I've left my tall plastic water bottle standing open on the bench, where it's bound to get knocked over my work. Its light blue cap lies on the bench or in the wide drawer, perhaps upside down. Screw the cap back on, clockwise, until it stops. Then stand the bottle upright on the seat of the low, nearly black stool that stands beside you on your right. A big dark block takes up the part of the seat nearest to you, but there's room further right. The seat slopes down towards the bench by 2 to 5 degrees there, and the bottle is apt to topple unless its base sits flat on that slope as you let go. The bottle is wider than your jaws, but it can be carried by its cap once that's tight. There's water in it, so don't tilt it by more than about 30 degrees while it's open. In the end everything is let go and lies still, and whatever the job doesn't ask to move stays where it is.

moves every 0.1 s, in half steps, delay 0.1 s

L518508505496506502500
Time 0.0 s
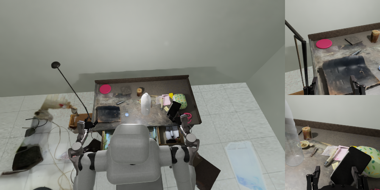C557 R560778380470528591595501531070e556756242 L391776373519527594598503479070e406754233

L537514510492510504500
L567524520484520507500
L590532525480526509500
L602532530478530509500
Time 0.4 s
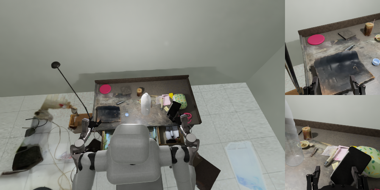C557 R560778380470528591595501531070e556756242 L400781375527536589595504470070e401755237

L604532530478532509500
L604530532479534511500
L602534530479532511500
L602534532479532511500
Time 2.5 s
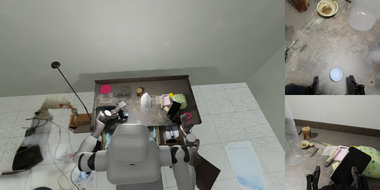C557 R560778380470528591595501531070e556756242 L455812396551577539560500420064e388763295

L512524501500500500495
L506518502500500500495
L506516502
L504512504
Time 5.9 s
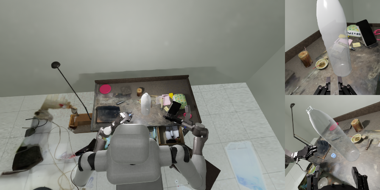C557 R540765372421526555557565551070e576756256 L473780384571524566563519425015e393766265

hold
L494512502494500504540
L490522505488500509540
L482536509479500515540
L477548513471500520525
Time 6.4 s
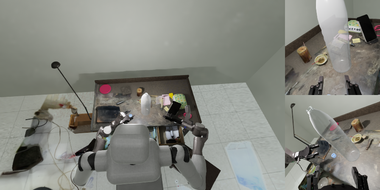C557 R540765372421526555556565551070e576756256 L471784384569533564563517424052e393766267

L475552515469500522513
L475556515469500522500
L475554515469502522500
L475554515469502524500
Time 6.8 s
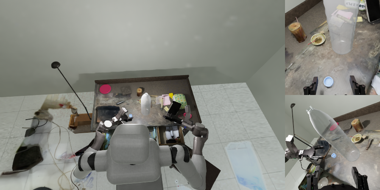C557 R540765372421526555556565551070e576756256 L466796386563557553561507421070e391766277

L477546515475500521500
L481538513479500517500
L486530509483500511500
L488522509486500509500
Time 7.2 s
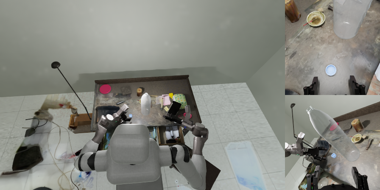C557 R540765372421526555556565551070e576756256 L462805388554574541560501420070e390765288

L494512504494500504500
L498502504
hold
hold
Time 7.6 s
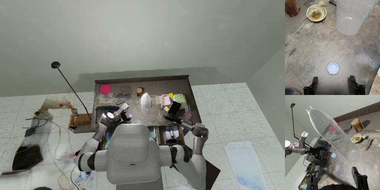C557 R540765372421526555556565551070e576756256 L461807389552576539560500420070e390765292

hold
L506510504
L513520509
L523530513498500500490
L525536517498500500490
L521530513500502500490
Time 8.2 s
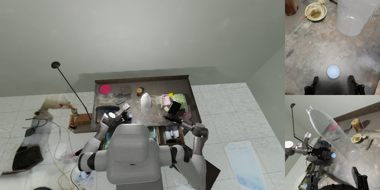C557 R540765372421526555556565551070e576756256 L463812391551577538560499420064e392766293

L512524507500500500495
L508518506500500500495
L508514504
L504510504
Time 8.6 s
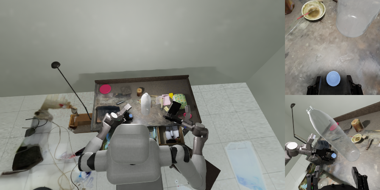C557 R540765372421526555556565551070e576756256 L466817393552577538560499420056e395767295

L504508504
L502504502
hold
L502498502500500500460
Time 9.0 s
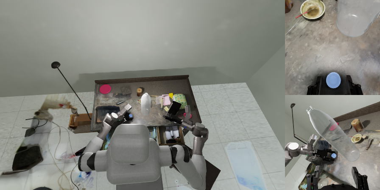C557 R540765372421526555556565551070e576756256 L466818393552577538560499420055e396767295

L502498502500500500460
L502498500500500500472
L500500500500500500485
L500500500500500500485
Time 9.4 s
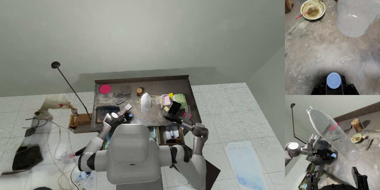C557 R540765372421526555556565551070e576756257 L466818393552577538560499420030e396767295

L500500500500500500485
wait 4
R496498498498498504500 L504480496504500498490
R492494496494494508500 L508458494510500495490
R488490495491488515500 L511424487517500489490
R484488495487486519500 L517404481521500483490
R480486495483484523500 L524398471533500476490
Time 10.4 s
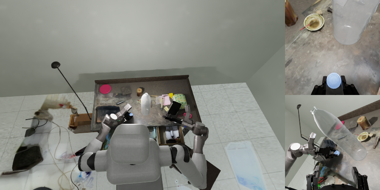C557 R537763370415521549547572551070e578755259 L469807392556570544560503420030e395767289

R478482493483480525500e548476531 L530402462540500472490
R478484493483480525500e556468533 L533420452540500468490
R479492491481480521500 L531432452540500468490
R473488492481480523500 L531444452538500468490
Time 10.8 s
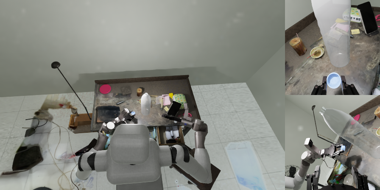C557 R533760369407511536528584547070e585752265 L475788387567544560561514422030e395768274

R472484494483480525500 L531446454540500468490
R464484494484480527500e534478542 L532450456540500468490
R460486496481480525500e535476546 L534454456538502470490
R446494495481478521500 L534452458538502470490
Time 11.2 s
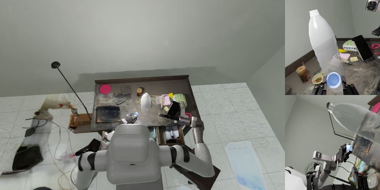C557 R526755367402493520501593536070e590750274 L482772377574501568566524428030e399766259

R436486498483480523500 L534450460540500468490
R434484502487486521500e490516541 L534450460540500468490
R436490506491490517500e494508536 L536450460540502468490
R446498501493490510500 L530452466536500472490
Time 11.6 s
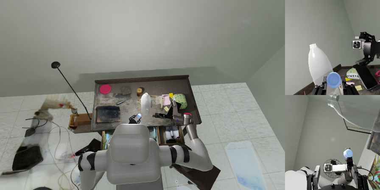C557 R514753367403480510483595524070e589752282 L489760368570463561571530437030e407768257

R454496503494492508500 L526456472531500476490
R464494504496494508500 L521466481521500483490
R472494504498496506500e511490523 L515476487515500487490
R486498501e519482517 L506488494508500494490e497506520
